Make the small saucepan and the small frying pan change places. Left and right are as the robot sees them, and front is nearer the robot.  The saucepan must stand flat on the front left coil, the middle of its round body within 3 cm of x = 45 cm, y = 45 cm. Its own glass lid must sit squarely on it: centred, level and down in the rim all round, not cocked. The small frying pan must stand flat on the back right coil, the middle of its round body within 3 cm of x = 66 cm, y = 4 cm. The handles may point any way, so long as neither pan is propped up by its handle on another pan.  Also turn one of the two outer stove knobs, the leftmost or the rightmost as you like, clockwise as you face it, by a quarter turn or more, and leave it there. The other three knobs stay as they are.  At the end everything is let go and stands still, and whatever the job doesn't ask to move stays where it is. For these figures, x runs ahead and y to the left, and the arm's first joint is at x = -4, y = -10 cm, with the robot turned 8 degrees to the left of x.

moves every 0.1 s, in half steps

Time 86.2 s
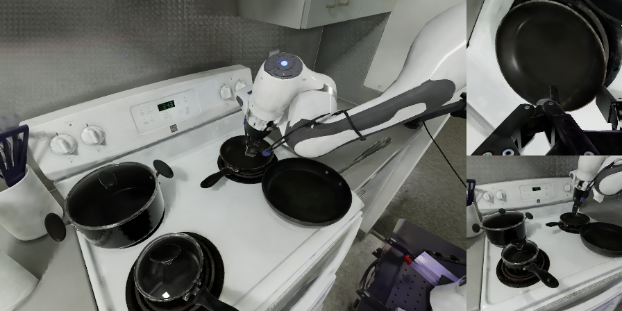C540 R515612396489589545478542412045e620514315

R512470565492534547500
R510466565492534547500
R508462562492534547500
R510458563492534547500
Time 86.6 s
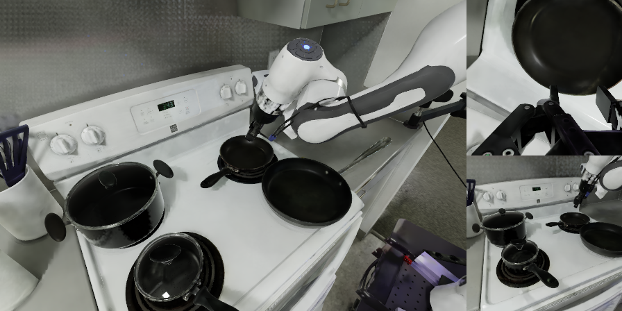C540 R517606408475587544454529416045e624513317

R510458565493534548500
R512458571495534548500
R512458573497532549500
R512460580502530548500
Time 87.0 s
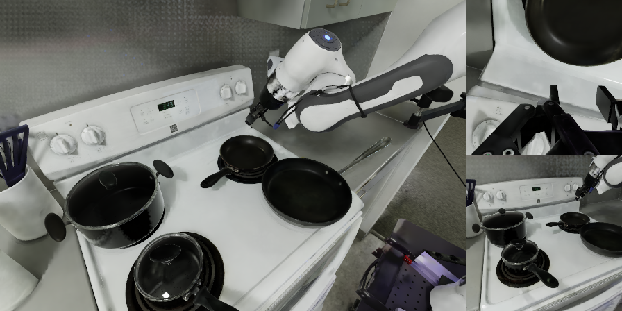C540 R518598419463580547436515424045e626513318

R513460582506528547500
R510474563505522536500
R507480566510518534500
R504482571515516535500
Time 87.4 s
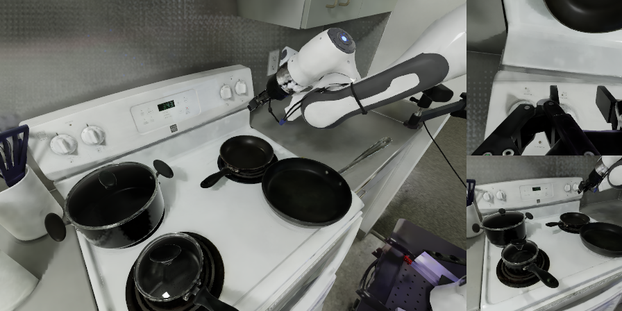C540 R520591430454570555427505432045e626513320

R501488565515512531500
R501492565518510525500
R497494557519506522500
R492492552520506520500
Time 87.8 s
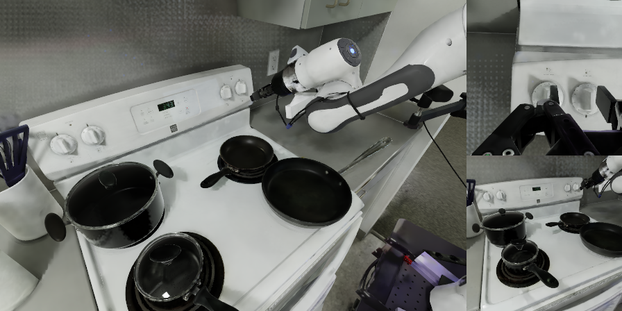C540 R523588439450559563422501437045e623515322

R488494546518504517500
R483496539517502515500
R482496537515500512500
R483496533513500512500
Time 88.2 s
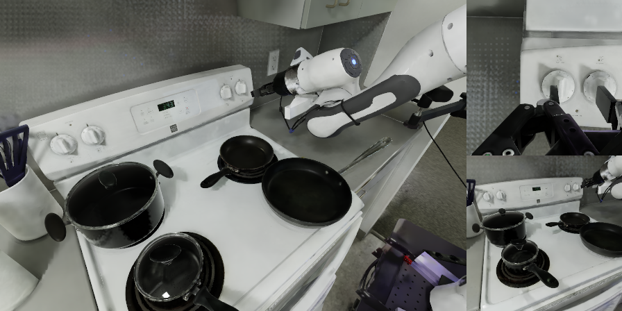C540 R524587444447551568421501438045e619517323

R484496531511502511500
R484496529510502511500
R483498526510502509500
R483498526510500509500
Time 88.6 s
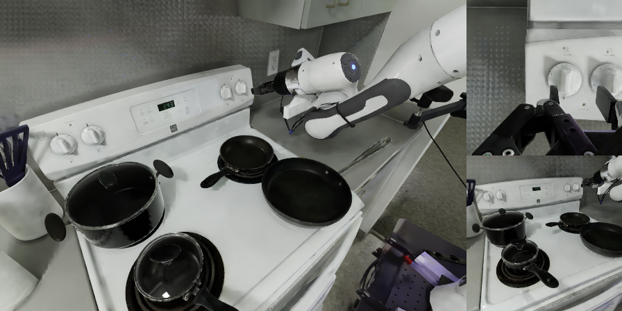C540 R524585447446547570420500439045e616519324

R484500521509500506500
R483502516507500504500
R484502512505500503500
R483502508
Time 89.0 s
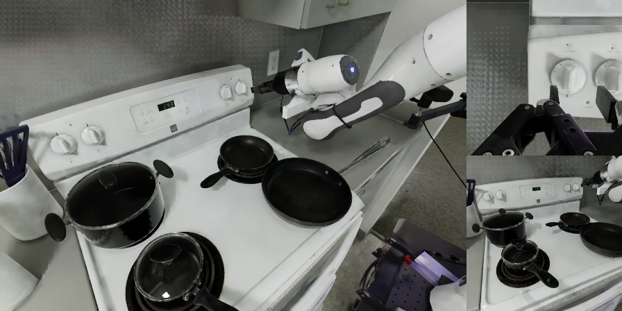C540 R524585449446544572420500440045e614520324

R484502506
R486504507
R486504507
R490504506
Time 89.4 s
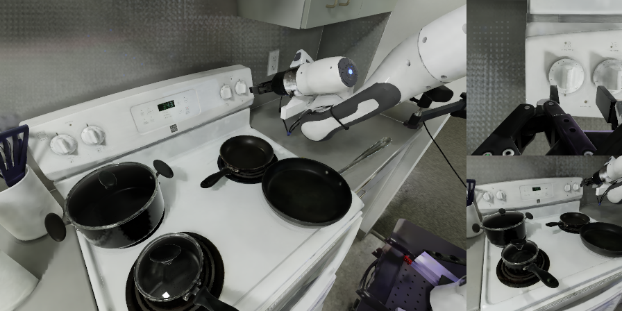C540 R522585449445543572420500440045e613521325

R495502505
hold
hold
hold
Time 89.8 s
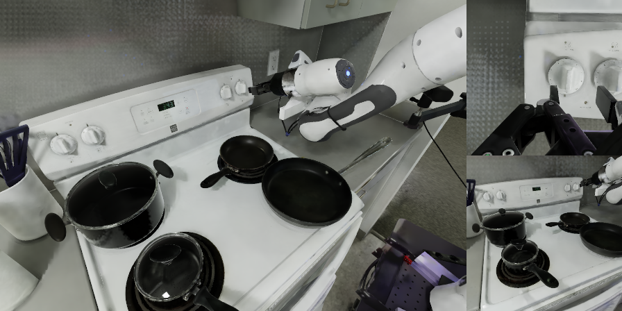C540 R521586450445542572420501439045e612522325

hold
R501500496
R501500496
R501500496
R501500496
R501500496
R501500496
R501500496
R501500496
R503500497
R503500497
R503500497
R503500497
R489508518501500502500
R476516535505500505500
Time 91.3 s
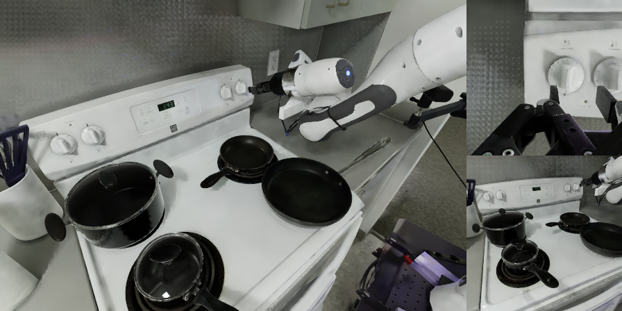C540 R521585450445542572420500440045e612522326

R476518537505500503500
R468522550507500504500
R463524554509500506500
R462522556509500506500
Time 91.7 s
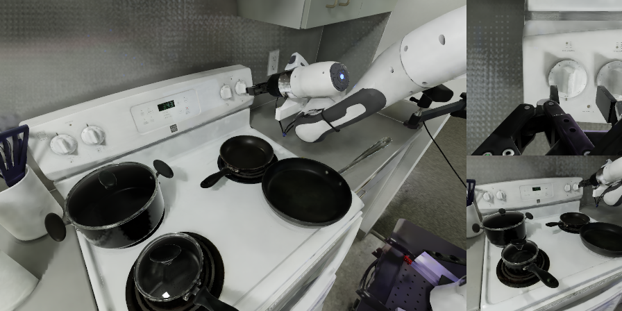C540 R519587453445541573420500440045e609524328

R463520552509498506500
R469516546507498506500
R472514542507498506500
R476512537505500503500
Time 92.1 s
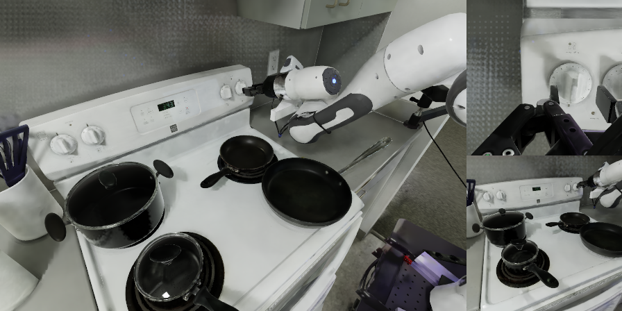C540 R516589458444538574420500440045e606529332

R476512535
R475512533
R476514535
R481514532
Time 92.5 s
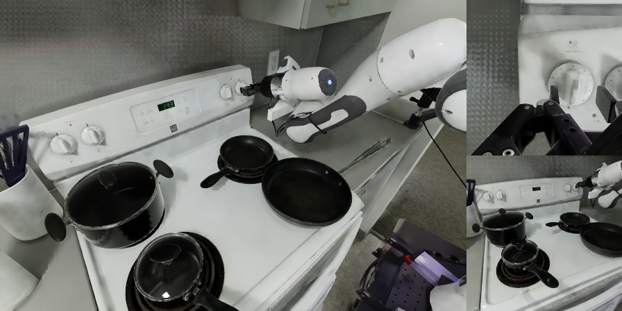C540 R514590460444537574420501440045e604531333

R485512527
R488512524
R489510520
R491510518
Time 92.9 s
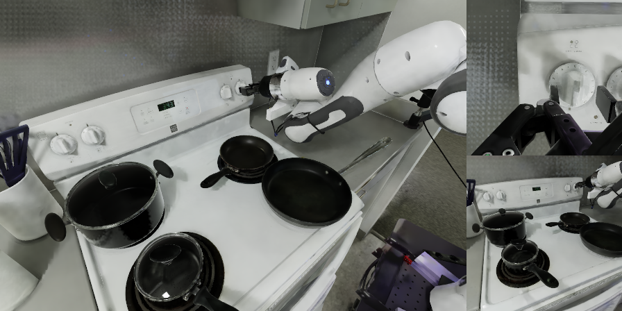C540 R513590461444537574420501440045e603532334

R491510518
R493510517
R494508513
R496504507
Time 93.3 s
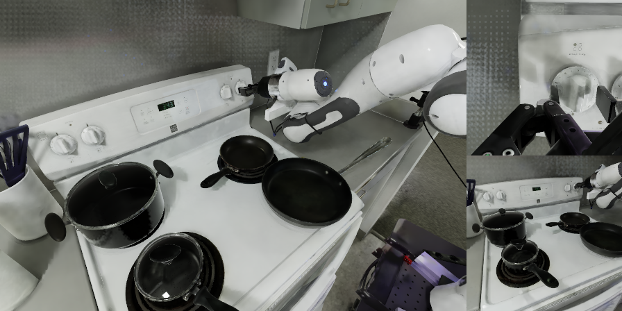C540 R513591463444536574420500440045e603534336

hold
hold
R501498496
R503500497
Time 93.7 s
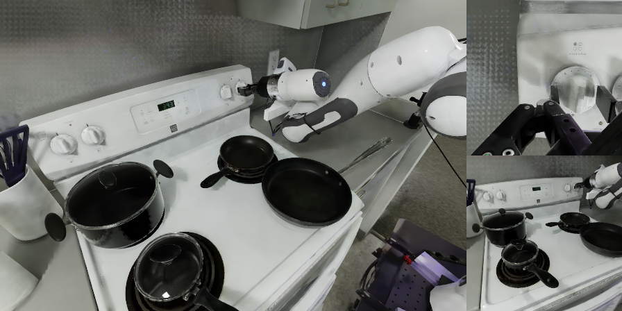C540 R512591463444536575420500440045e602535336

R503500497
R503500497
R503500497
R503500497
R503500497
R503500497
R503500497
R503500497
R503500497
R503500497
R503500497
R503500497
R503500497
R503500497500500500460
R501500496500500500460
R501500496500500500460
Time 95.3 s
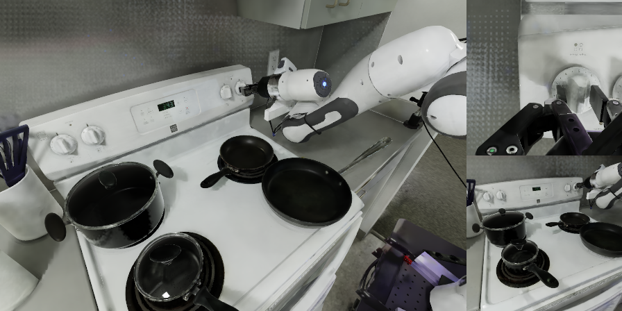C540 R512591463444536575420500440028e603534336

R499500498500498500467
R499500498500498500477
R501500502500500500486
R501500502500500500486
R501500502500500500486
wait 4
R501500502475516533490
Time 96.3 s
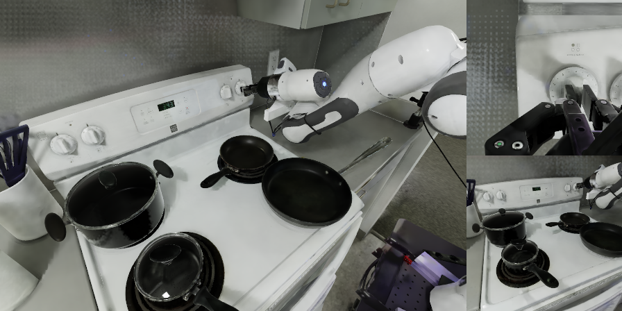C540 R512592462444536574420498440014e603534336

R501500502451532566490
R503500503430544591490
R503500503421550603490
R503500503417554608490
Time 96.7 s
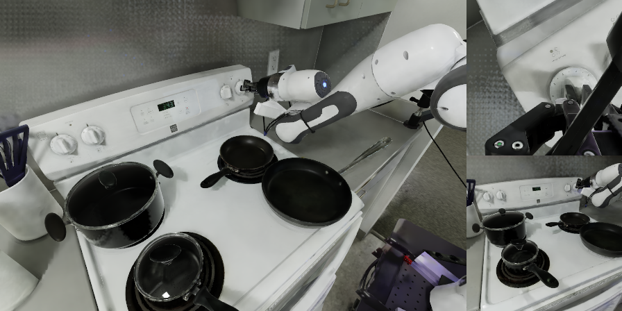C540 R512591462443536574422448465014e606533338

R505500503414556612490
R505500503412556613490
R507502506412556613490
R507502506412556613490
